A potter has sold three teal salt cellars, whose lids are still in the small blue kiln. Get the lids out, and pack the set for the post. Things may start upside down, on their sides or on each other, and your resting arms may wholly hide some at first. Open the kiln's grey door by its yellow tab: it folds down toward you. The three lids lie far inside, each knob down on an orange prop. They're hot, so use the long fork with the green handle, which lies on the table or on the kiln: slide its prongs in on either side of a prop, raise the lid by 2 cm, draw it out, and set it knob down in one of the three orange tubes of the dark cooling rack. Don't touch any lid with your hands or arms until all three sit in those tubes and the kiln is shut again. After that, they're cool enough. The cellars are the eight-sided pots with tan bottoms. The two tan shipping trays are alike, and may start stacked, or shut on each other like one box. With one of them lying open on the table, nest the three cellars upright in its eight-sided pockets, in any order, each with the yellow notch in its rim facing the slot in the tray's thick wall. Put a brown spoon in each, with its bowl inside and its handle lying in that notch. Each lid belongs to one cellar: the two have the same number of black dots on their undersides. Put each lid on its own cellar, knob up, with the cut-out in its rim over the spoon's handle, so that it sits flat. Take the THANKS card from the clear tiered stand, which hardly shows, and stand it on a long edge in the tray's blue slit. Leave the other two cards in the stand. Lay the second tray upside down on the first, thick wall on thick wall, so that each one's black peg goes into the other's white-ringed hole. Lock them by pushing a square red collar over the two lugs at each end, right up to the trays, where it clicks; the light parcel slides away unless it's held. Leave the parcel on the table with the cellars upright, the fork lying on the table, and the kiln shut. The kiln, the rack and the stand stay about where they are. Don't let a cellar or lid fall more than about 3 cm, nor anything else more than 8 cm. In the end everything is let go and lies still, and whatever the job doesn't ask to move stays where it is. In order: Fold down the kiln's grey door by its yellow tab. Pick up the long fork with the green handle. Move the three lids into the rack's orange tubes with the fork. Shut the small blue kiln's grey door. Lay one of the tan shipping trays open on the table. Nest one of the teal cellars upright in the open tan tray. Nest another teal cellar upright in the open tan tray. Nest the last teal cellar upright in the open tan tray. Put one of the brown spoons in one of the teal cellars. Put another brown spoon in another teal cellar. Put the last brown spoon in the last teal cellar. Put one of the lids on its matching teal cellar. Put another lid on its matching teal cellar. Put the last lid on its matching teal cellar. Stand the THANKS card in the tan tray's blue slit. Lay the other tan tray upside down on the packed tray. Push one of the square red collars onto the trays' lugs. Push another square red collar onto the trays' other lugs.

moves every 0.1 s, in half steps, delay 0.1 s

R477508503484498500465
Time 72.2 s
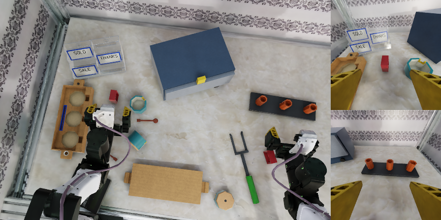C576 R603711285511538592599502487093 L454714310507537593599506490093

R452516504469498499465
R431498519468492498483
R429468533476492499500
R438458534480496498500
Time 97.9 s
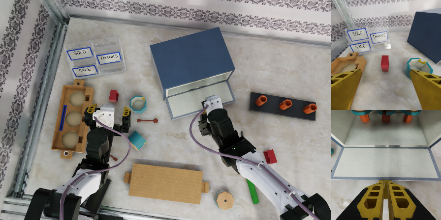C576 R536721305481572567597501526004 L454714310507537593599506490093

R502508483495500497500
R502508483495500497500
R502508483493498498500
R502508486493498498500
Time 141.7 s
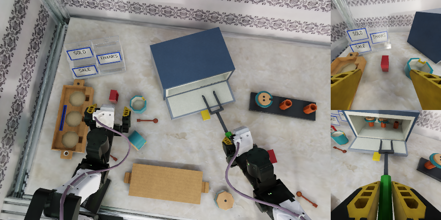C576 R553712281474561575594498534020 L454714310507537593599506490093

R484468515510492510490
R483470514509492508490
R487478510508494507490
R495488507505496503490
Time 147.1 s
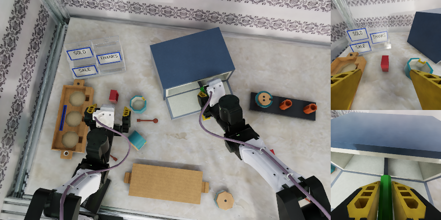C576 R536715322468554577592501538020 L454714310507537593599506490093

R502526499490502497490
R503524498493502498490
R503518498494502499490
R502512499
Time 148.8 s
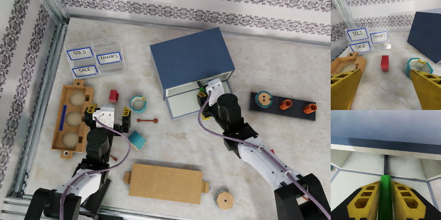C576 R535717322468556576593501538020 L454714310507537593599506490093

R503484498
R503478498503500500490
R503474498
R503468498
R503464498506500501490
R503458498507500502490
R503454498507500502490
R503448498507500502490
R503444500510500503490
R503438500510500503490
R503434500511500504490
R503428500511500504490
R503428500511500504490
R503430500512500503490
R501430502514500504490
R502432503514500504490
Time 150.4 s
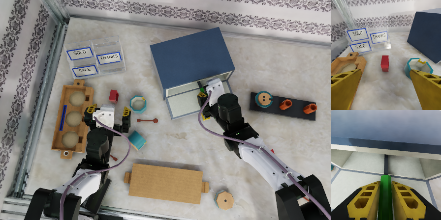C576 R536717322468557576593501538020 L454714310507537593599506490093

R501432504514500504490
R502432503514500504490
R501434504514500504490
R499442506514500504490
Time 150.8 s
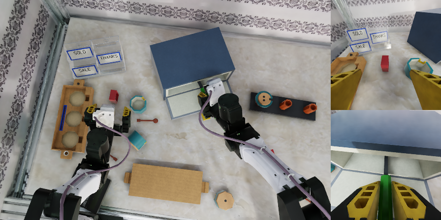C576 R536713321468556577593501538020 L454714310507537593599506490093

R499464506510500503490
R501486504
R501498504
R501500504
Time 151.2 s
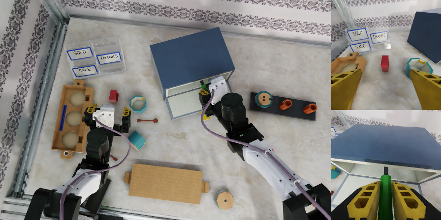C576 R536708322468553579593501537020 L454714310507537593599506490093

R498498504
hold
R497500502
R497500502
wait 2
R498504501
R499506498
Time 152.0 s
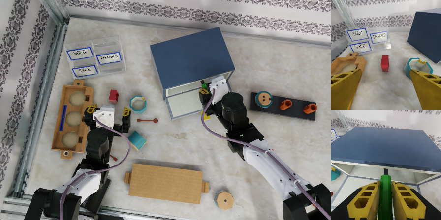C576 R536707322467551579593501537020 L454714310507537593599506490093

R499506498
R499506498
R499506498
R499506498
R501506494
R503504490
R503502488
R504494486
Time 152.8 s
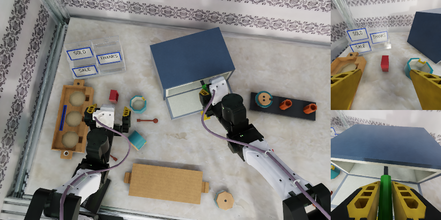C576 R536710321468553578593501537020 L454714310507537593599506490093

R503484488
R503478488
R503468488507500502490
R503460488508500504490
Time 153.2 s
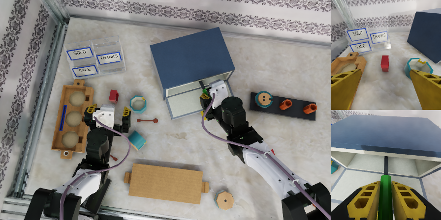C576 R537713319468555577593501537020 L454714310507537593599506490093

R503458488508500504490
R504458489508500504490
R505460483508500504490
R508462478508500504490
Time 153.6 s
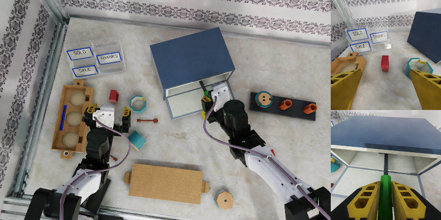C576 R538712316468554578593501537020 L454714310507537593599506490093

R515464460508500504490
R519464447508500504490
R523464436508500504490
R525466435508500504490
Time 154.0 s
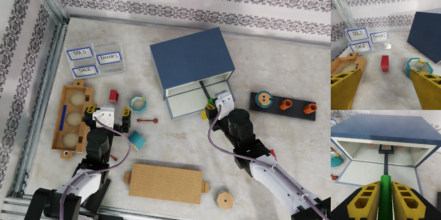C576 R542711307468554578593501537020 L454714310507537593599506490093

R525470432507500502490
R527478430
R527484428501498502490
R527486428
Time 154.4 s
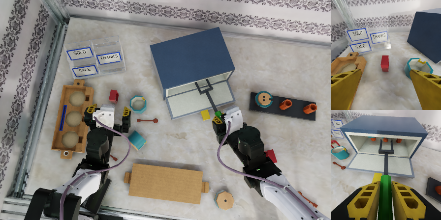C576 R547710295468553578593501537020 L454714310507537593599506490093

R538484435
R548486442500500500490
R566482458500502497490
R574484467499502496490
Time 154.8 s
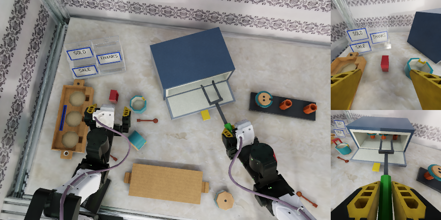C576 R555706286471551581594500534020 L454714310507537593599506490093

R569492471
R569498471495498497490
R565500469493496498490
R569498468493498498490
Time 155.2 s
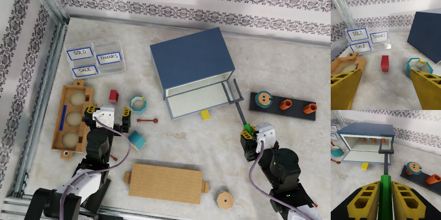C576 R570703285477548584596498528020 L454714310507537593599506490093

R540500473494494499490
R540504473496494498490
R546510474496494498490
R566510474497498500490
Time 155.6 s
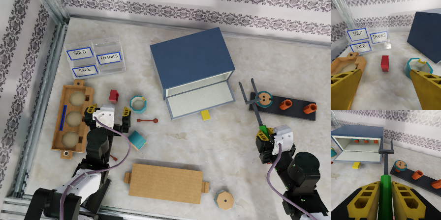C576 R581701283481547586597496524020 L454714310507537593599506490093

R547506478
R539510479498494501490
R544514478500494500490
R560518476500498500490
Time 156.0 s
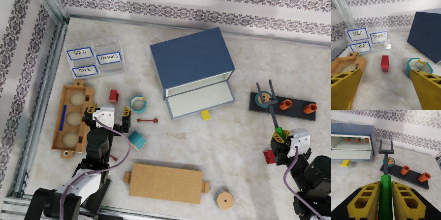C576 R593702281486547587598495518020 L454714310507537593599506490093

R543510484
R537506489504496499490
R540510489503496500490
R548518487501498502490
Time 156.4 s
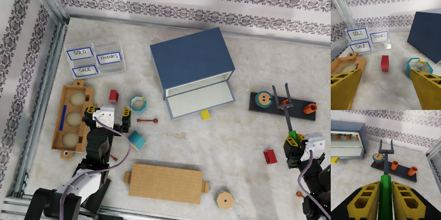C576 R604702279492545589599493512020 L454714310507537593599506490093

R531520491
R514524492495494504490
R508526494495492507490
R514530492493496508490
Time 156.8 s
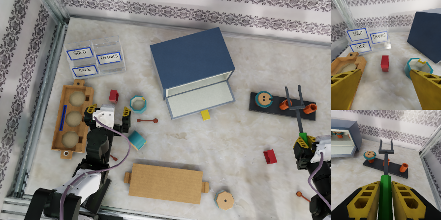C576 R611704278496545589599492508020 L454714310507537593599506490093

R509528493493496508490
R496526495493494508490
R490524497493492508490
R488528497492492509490
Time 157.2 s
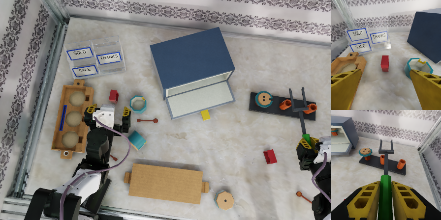C576 R614707277497547588600494506020 L454714310507537593599506490093

R489528496492492509490
R488528497492492509490
R488528497492492509490
R488524497493492508490
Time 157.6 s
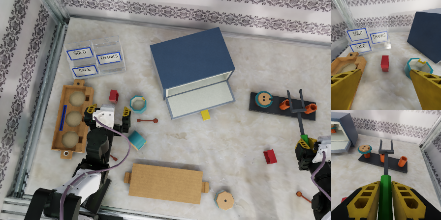C576 R614711277497550587600496506020 L454714310507537593599506490093

R488518497495492507490
R488512497497492505490
R488510497497492505490
R488510497495492507490
R488510497495492507490
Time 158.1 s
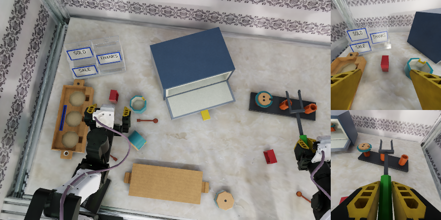C576 R614712277496551586600496507020 L454714310507537593599506490093

R490510497495494507490
R493508498497496505490
R494506499
R497502500
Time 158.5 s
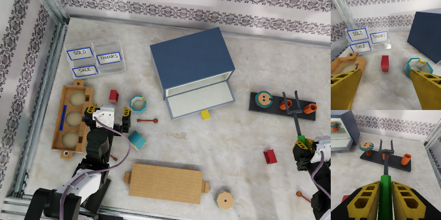C576 R613713276493551586600499509020 L454714310507537593599506490093

hold
hold
hold
R502496503
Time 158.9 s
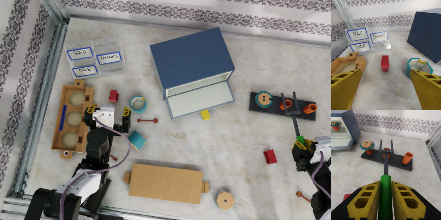C576 R612713276492552585600500510020 L454714310507537593599506490093

R502496503
R502496503
R502496503
R502496503
R501496502
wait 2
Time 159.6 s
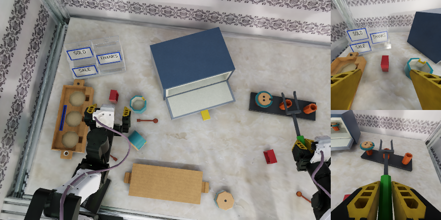C576 R613713276492552585600499510020 L454714310507537593599506490093

hold
R495488497496500501490
R488478491491500505490
R487458490492500503490
R487442490
R483438491
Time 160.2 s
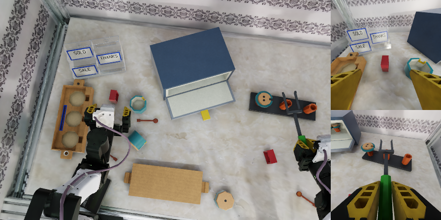C576 R612707276492553584600500510020 L454714310507537593599506490093

R480442491494500502490
R464442490492500503490
R453440492492500503490
R431452491494500502490
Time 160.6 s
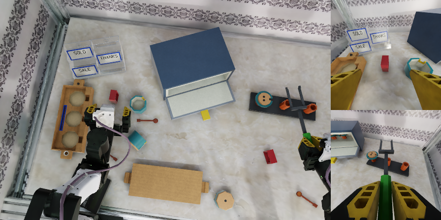C576 R608696277490553584599500512020 L454714310507537593599506490093

R421466491494500502490
R423480490494500502490
R427484491494500502490
R429480495497502500490
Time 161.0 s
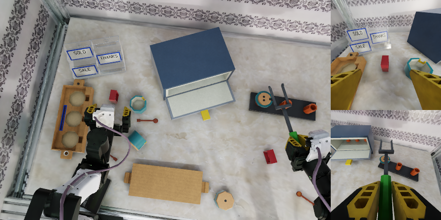C576 R594692276484555582598500519020 L454714310507537593599506490093

R426474497500500500490
R425470498503500500490
R428468499504502502490
R429468500504502502490
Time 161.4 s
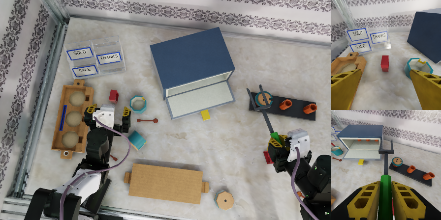C576 R578690276477556580596501527020 L454714310507537593599506490093

R454470500506506501490
R456474502507504502490
R448478505507502502490
R428478506508496504490
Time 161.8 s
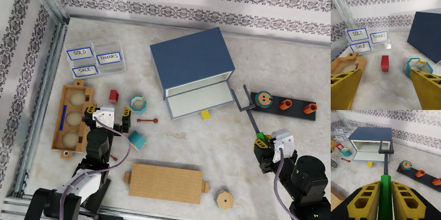C576 R568688276473555579595501532020 L454714310507537593599506490093

R446478509508500504490
R458498515511502504490
R462516517514502504490
R466536514512500503490
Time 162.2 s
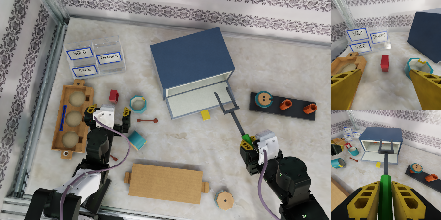C576 R558688276468554578593501537020 L454714310507537593599506490093

R478560507510502503490
R489568509506504501490
R491558512507506502490
R491532512510506503490
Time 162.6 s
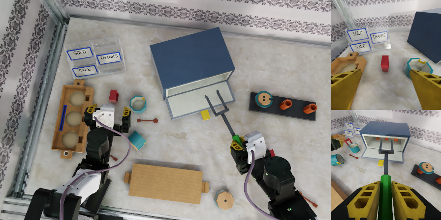C576 R555700276467555576592501539020 L454714310507537593599506490093

R491520517508506504490
R490514523507506502490
R491520525504506502490
R492516522503506500490
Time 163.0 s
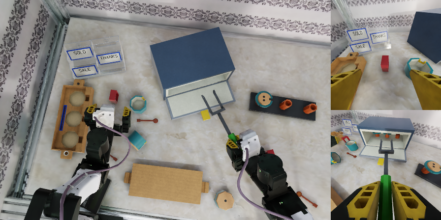C576 R553705279467556576592501540020 L454714310507537593599506490093

R492504522506506501490
R492496522507506502490
R490490523508506501490
R491490525508506501490
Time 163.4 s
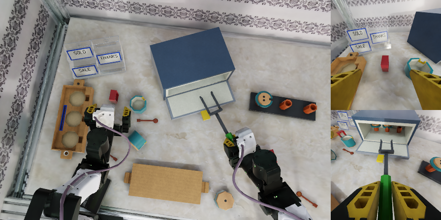C576 R553709280467559574592501539020 L454714310507537593599506490093

R491492525507506502490
R493490521507506502490
R495486517507506502490
R496482514510506503490
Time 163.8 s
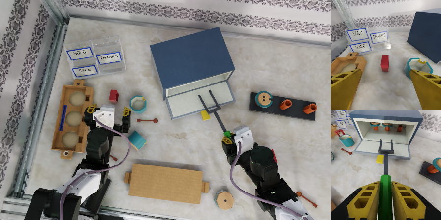C576 R552710281468559574592501539020 L454714310507537593599506490093

R497484512510506503490
R497484512508506504490
R497486510507506502490
R498490507506504501490
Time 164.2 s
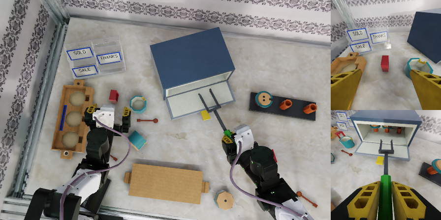C576 R552709282468558575592501538020 L454714310507537593599506490093

R499492506
R501494504
R500496503
R501500502
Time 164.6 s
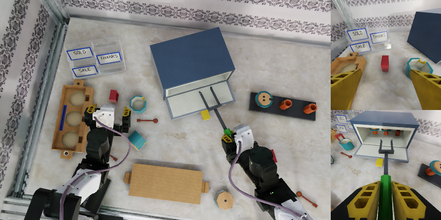C576 R552708283469556577593501537020 L454714310507537593599506490093

R498500501
hold
hold
hold
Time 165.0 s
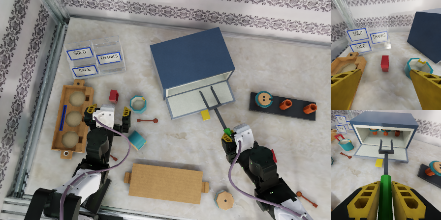C576 R552708283469556577593500537020 L454714310507537593599506490093

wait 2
R493502511
R487504523
R484506531
R483506534
R484508535
